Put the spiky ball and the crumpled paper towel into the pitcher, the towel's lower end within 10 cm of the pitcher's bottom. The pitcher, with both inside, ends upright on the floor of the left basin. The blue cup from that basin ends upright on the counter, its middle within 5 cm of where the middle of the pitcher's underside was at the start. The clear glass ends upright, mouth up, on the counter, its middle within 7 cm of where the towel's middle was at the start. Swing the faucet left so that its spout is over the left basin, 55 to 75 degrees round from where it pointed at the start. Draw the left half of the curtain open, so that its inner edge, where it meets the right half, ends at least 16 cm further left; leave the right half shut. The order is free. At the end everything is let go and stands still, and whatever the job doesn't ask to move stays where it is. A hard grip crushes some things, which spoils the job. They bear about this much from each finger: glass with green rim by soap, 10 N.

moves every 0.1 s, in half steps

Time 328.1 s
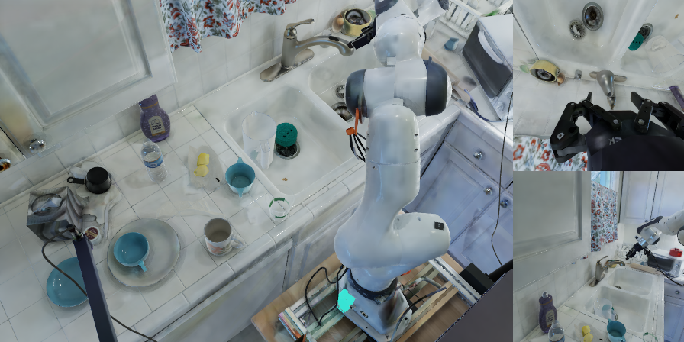C558 R579755543450577541437501422087e571673409

R500494496
R498498494
R498498494
R498498494
R498498494
R498498494
R498498494
R498498494
R498498494
R498498494
R500500496
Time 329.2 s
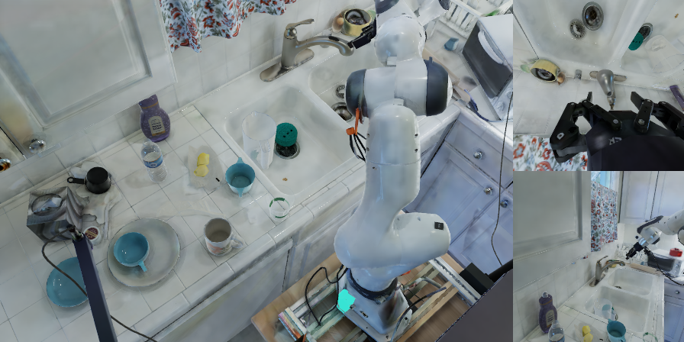C558 R580754543450576541437501422087e571673408

hold
hold
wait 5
R489520512
R475538521
R462560534
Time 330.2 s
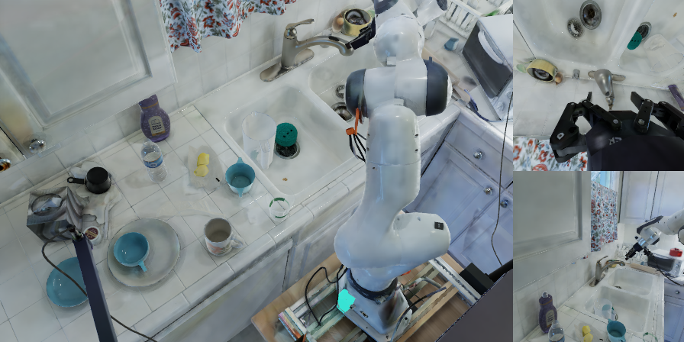C558 R577756543449576540437499422087e570673409

R458580546
R465578549
R461580542502506496500
R455576534503510498500
R465554527503508498500
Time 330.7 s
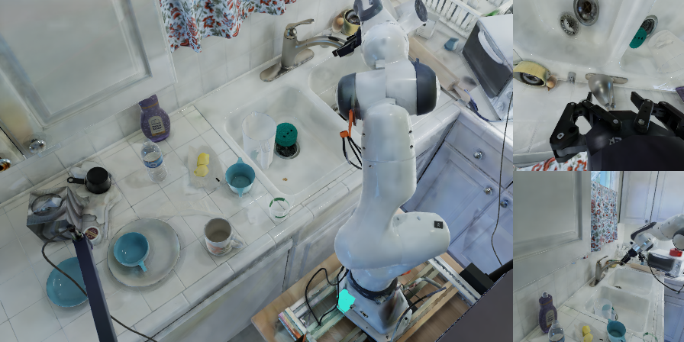C558 R568768547450576541436499424087e567678412

R461538494502514499500
R457528463499518498500
R459518448499520498500
R446510428497522499500
R437506417497524502500
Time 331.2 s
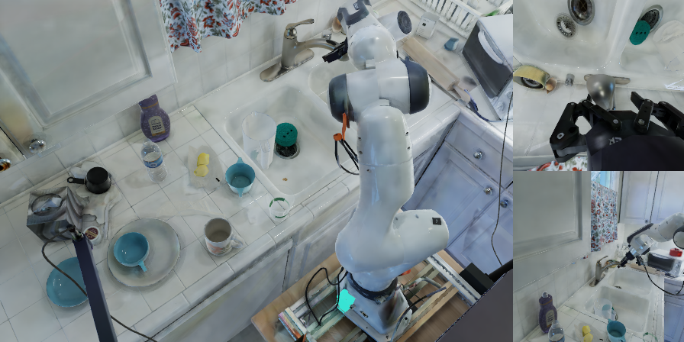C558 R561771543456576548428502431087e561674408

R440502422497522502500
R429502424497524502500
R422500427497524502500
R428500437498522504500
R420500442498522504500
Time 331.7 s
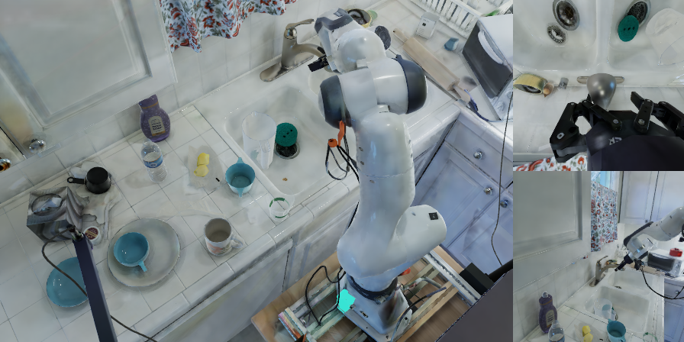C558 R549772532463576553419502441087e554666400

R417500449498524504500
R426498460497524502500
R422498467498524501500
R424498478499522503500
R428498485499520503500
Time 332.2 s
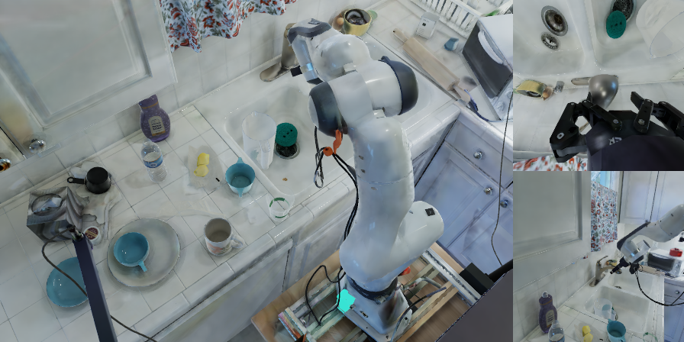C558 R536772526471577557412501453087e548663395

R439498490499516503500
R447496496499514503500
R455496500499512503500
R463496505501510502500
R468498506500508500500
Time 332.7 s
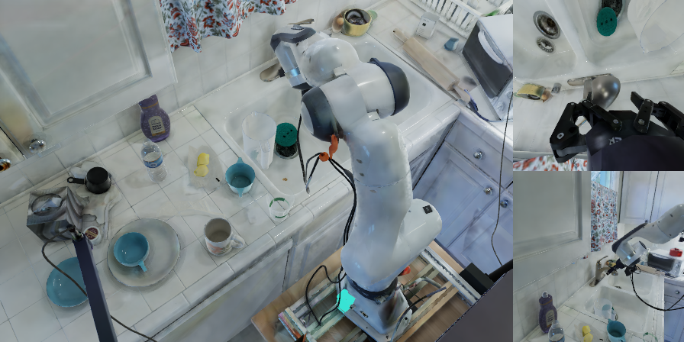C558 R527772524474577559408500460087e544663393

R470500510502508499500
R472500511502506499500
R472500511502506499500
R472500511
R475500514
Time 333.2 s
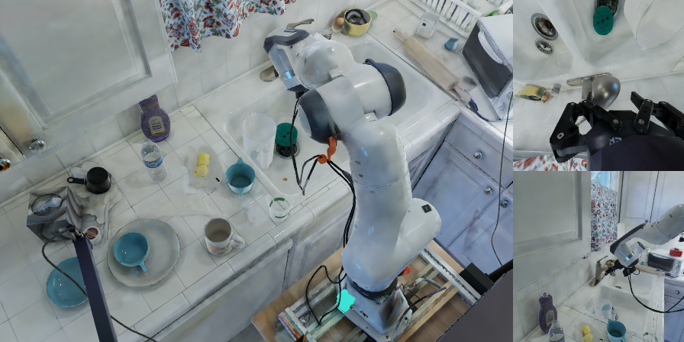C558 R524771523476576560407499463087e543663392

R481502515
R486502516
R488502515
R489502516
R489502516
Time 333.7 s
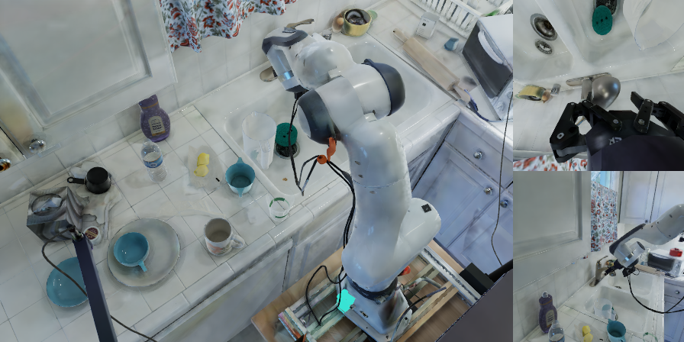C558 R524771523476577560407499464087e542663392

R489502516
R489502516
R493500514
R496498512
R498498508
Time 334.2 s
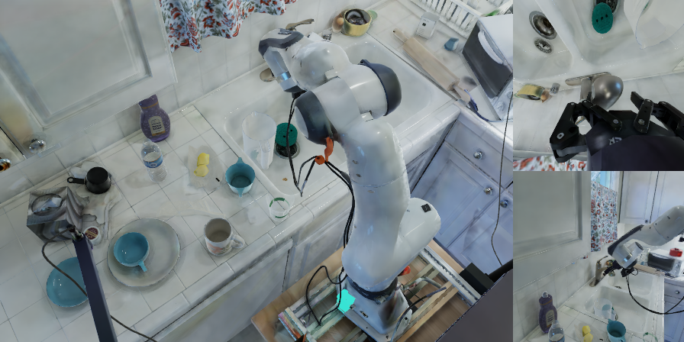C558 R522772525477576560407500464087e541665393

R500496504
R503496501
R503496498
R503498498
R503498498
R508478483
R515460469
R522430453
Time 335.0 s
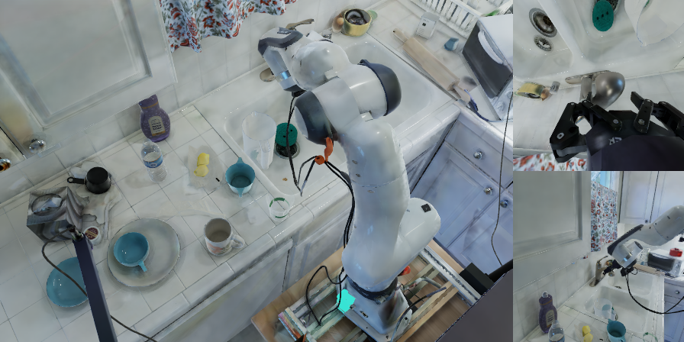C558 R522770525477576561407501464087e542664392

R527404435
R528384432502498503500
R527374435504494507500
R523372452509490511500
R520374468510486512500
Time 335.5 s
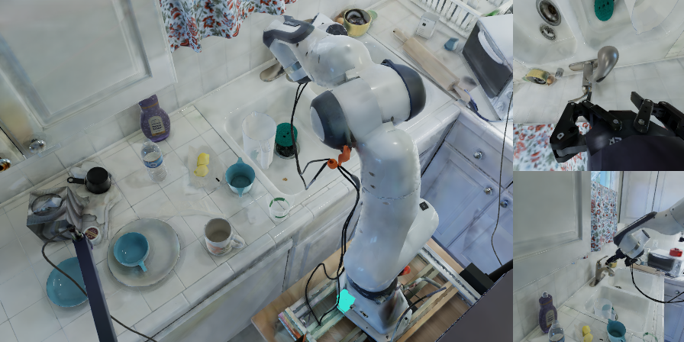C558 R524747523474571565408501462087e548654382

R515378483512482511500
R512382492512480511500
R512382500513480508500
R510380508515480509500
R508376512515480509500
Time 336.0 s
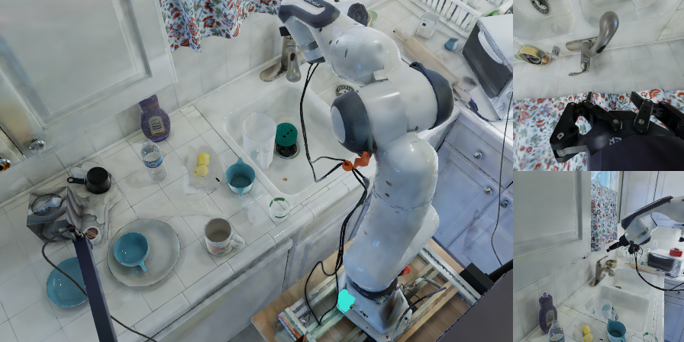C558 R524722525463562569411499454087e556648375

R505376516515480509500
R499384527518478510500
R493390538521476510500
R489432538517480508500
R488470534512486507500
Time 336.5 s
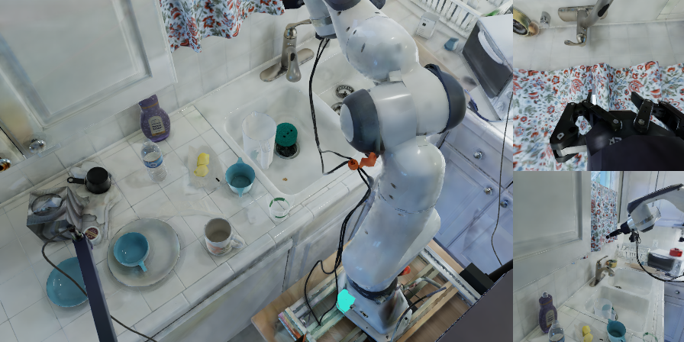C558 R523701530452551571417500444087e560647373

R488502529508490505500
R487520528506494501500
R490522528506494501500
R491518527504494502500
R492514524505494504500
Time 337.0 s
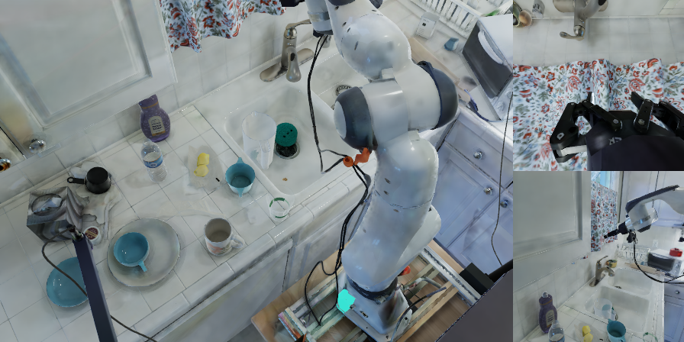C558 R520702534449549571419500441087e558648376

R495510522505496504500
R498508516504496502500
R500508512
R503506508
R503506505
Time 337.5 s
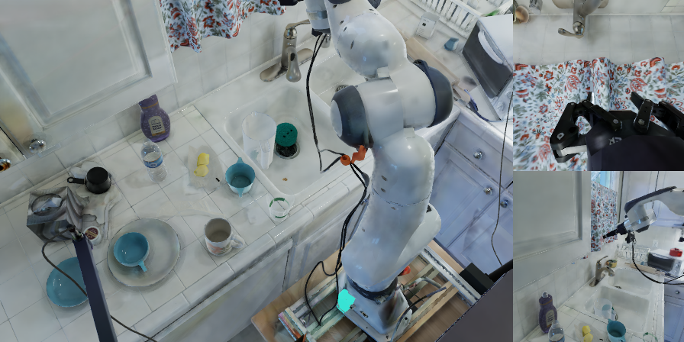C558 R519702536448548571419500441087e557649378

R505506504
R505506504
R505506504
R502504503
hold
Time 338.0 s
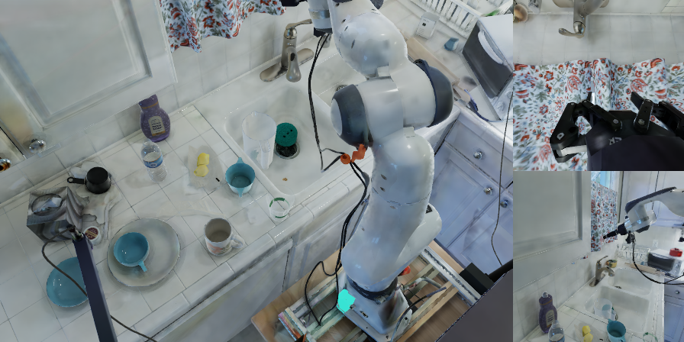C558 R520703536447547571420500440087e557650379

hold
hold
hold
hold
hold
R492510513500500500477
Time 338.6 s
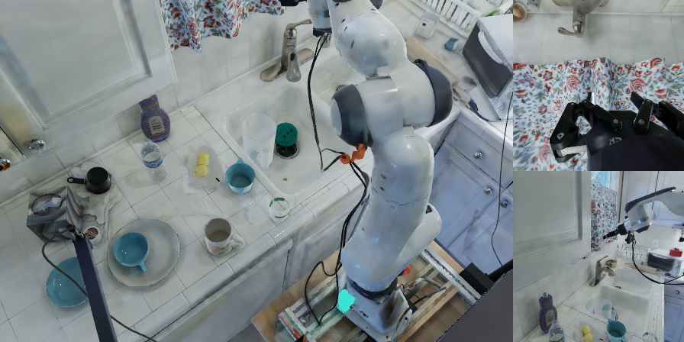C558 R519703536447547571420500440086e556650379

R482520528500500500477
R468532549500500500480
R459542562500500500491
R467536555
R469534556
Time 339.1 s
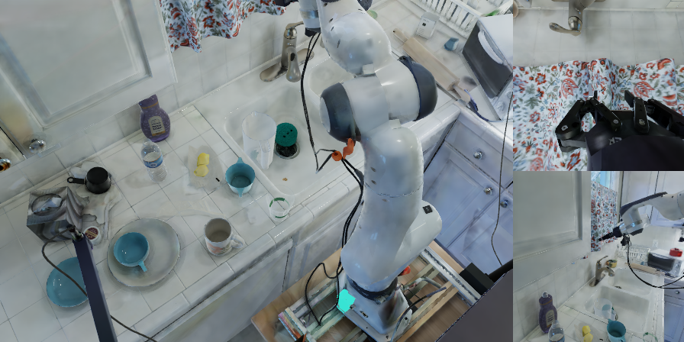C558 R514708542446547570420500439064e553654385

R474526552
R477518548
R479514542
R481512536
R485508531
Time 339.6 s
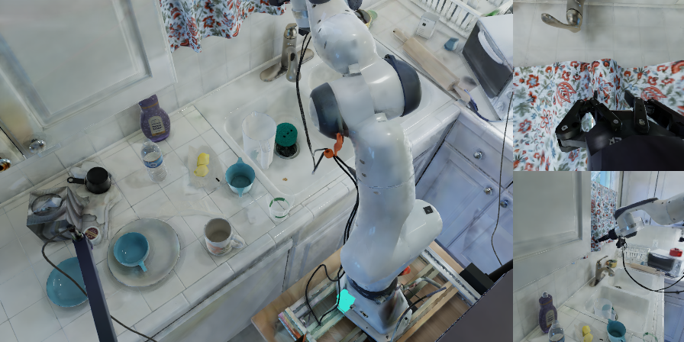C558 R510713550447547570421501439064e549661392

R486506526
R486504523
R488504522
R487506520
R489506519
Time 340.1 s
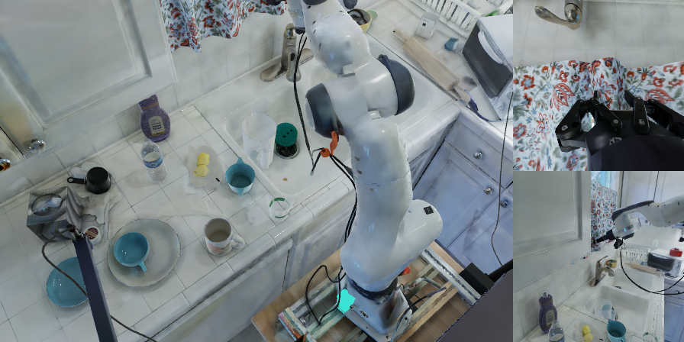C558 R508714553447547570421502439064e547663395

R491504515
R493500512
R495496508
R498494504
R498494504
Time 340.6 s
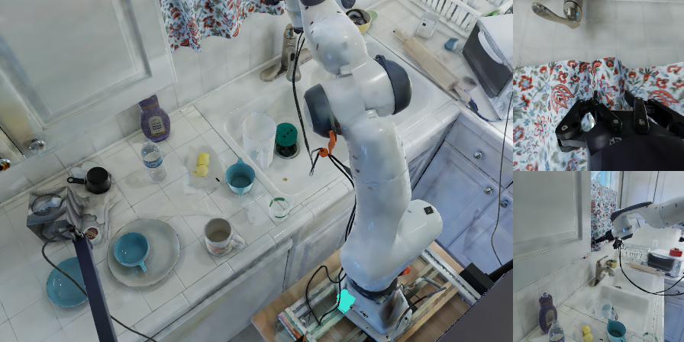C558 R507715554447547571421501439064e546665396

R498496501
hold
hold
hold
hold
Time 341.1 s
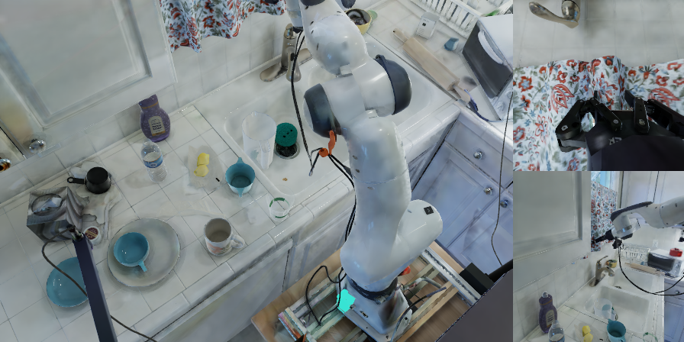C558 R507715554446546571420500440064e546665396

hold
hold
R500500500501500497460
R500500500501500497460
R500500500501500497460
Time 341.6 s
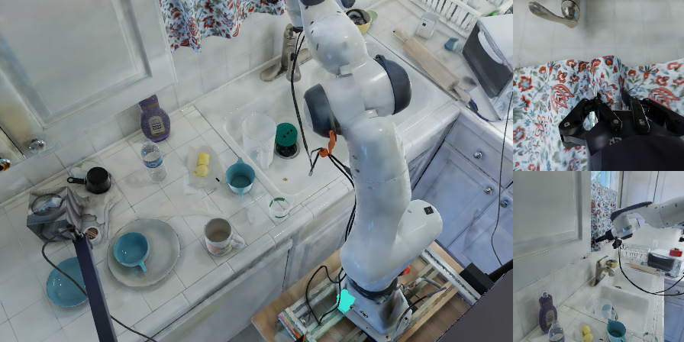C558 R507715555446546571420500440046e546665396

R500500500501500497460
R500502500499500498460
R500502500500500500469
R500500500500502500479
R500500500500502500490
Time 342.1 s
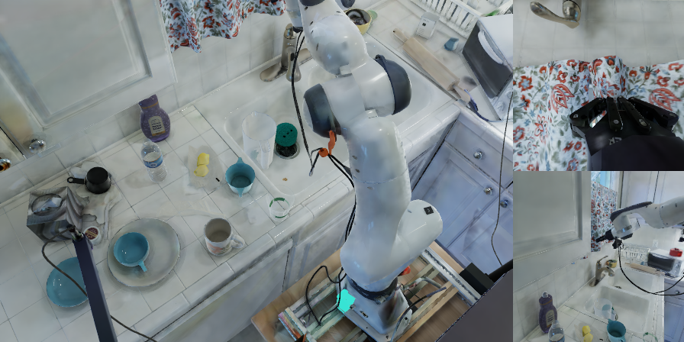C558 R507715555447547571420500440005e546665396

R500500500500500500495
R500500500500500500495
R500500500500500500495
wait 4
R477500484
R457500466
R433500448
R419500433
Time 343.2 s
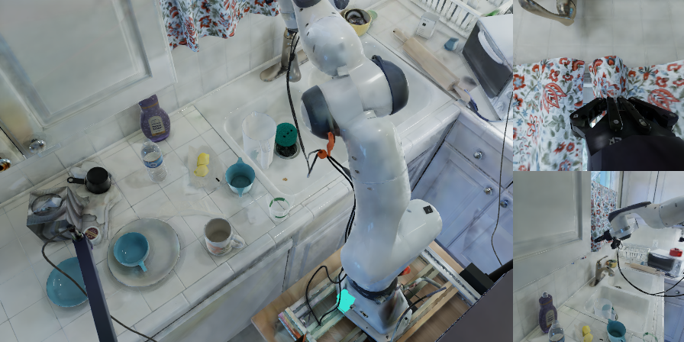C558 R501715553447547571420502440005e545665395

R428500430
R431500423
R436498420
R446498423
R442498421
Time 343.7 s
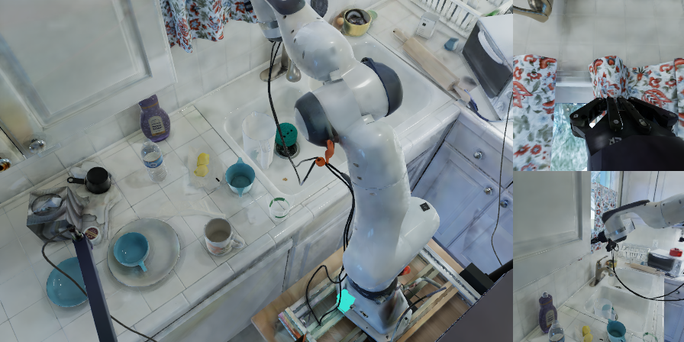C558 R487715544448547571420502440005e541663390

R438498419
R444498422
R443500423
R448500424
R454500429
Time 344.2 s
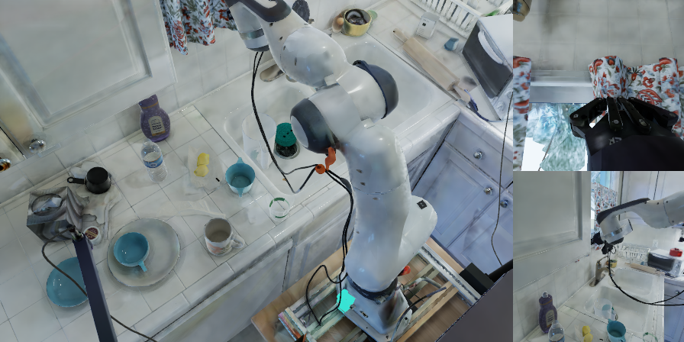C558 R475715535447546571420502440005e538661386

R466498436
R473498444
R481498448
R484498453
R488498455
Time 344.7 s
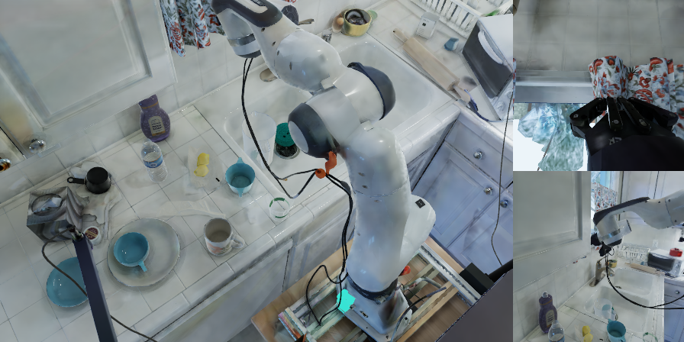C558 R468715530447546571420502440005e537660384

R490498459
R493498459
R493498459
R493498459
R495498463
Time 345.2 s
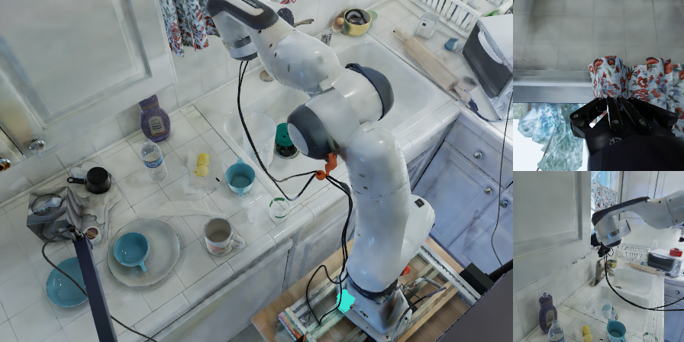C558 R465715528447546571420502440005e536660383

R500498467
R504498469
R508498471
R508498471
R507498474
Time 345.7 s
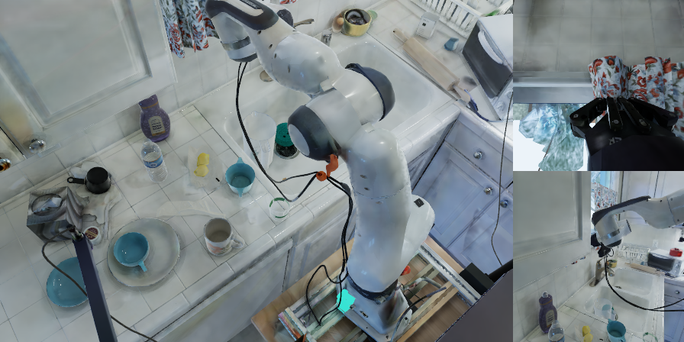C558 R465715526447547571420501440005e536659382

R505498478
R503500486
R500500493
hold
R495500503
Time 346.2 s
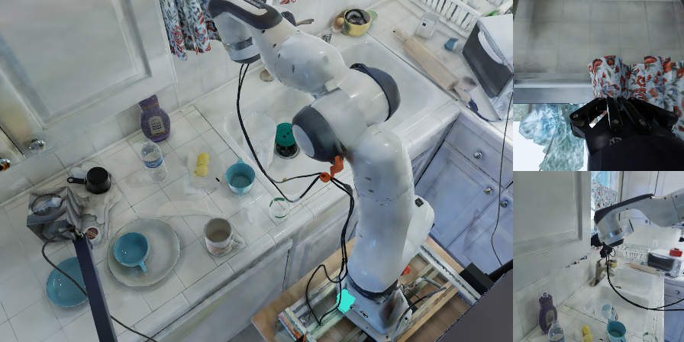C558 R466715523447547571420500440005e538657380

R496500505
R496500505
R496500505
R496500505
R496500505
R496500505
R496500505
R496500505
R496500505
R496500505
R496500505
R496502505
R496502505
R498504504
R499504503
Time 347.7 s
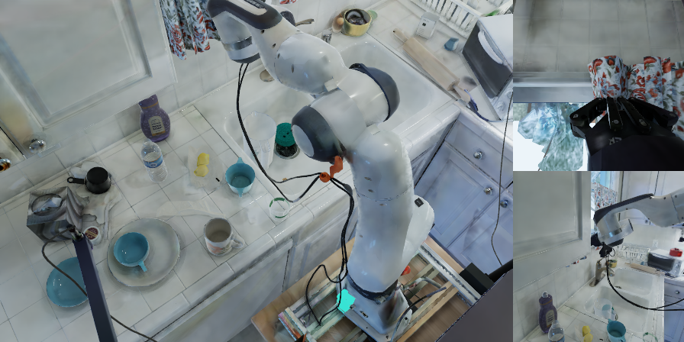C558 R465714523447547571420501440005e538657380

R500504504
R502504503
R502504503
R503502501
R503502501
R503500501498502501540
R503500501498502501540
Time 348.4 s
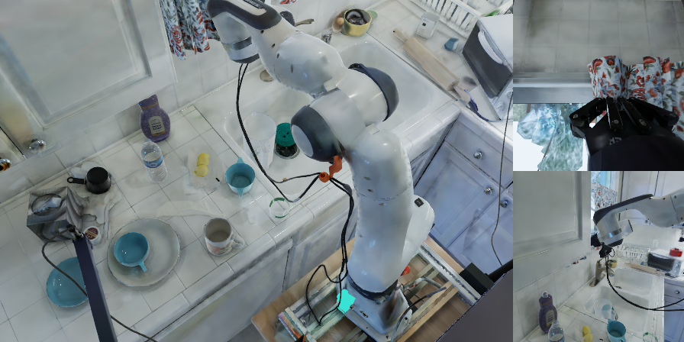C558 R465715523446547570421500439011e537658380

R504500502500502500540
R509498503502504499532
R509498503502504499523
R508498502502504499513
R507496503
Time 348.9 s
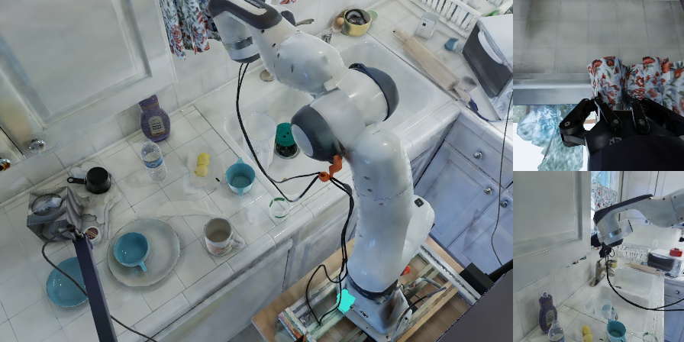C558 R465715523446547570421499439049e537658381

R506498501
hold
hold
hold
R496500498
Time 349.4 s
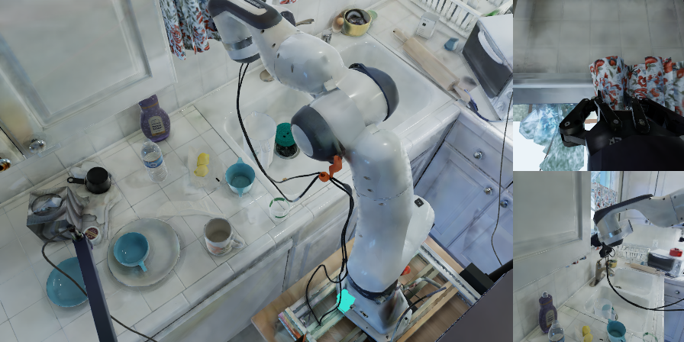C558 R466715524447547571420500440049e537658381

R496500498
hold
R516498477
R535496458
R551492436
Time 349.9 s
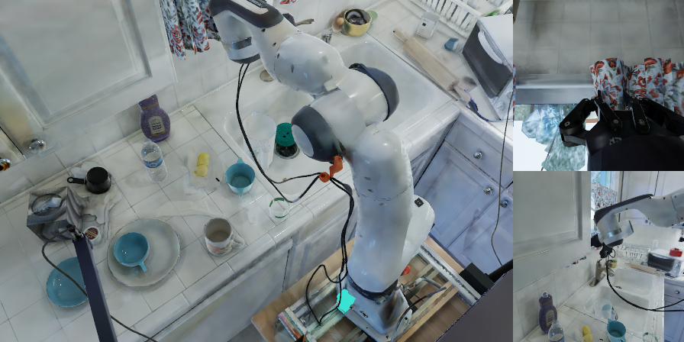C558 R467715523448546572419500442049e538657380

R564488415
R570484405
R572484398499494498500
R570488398499494498500
R561492403499494498500
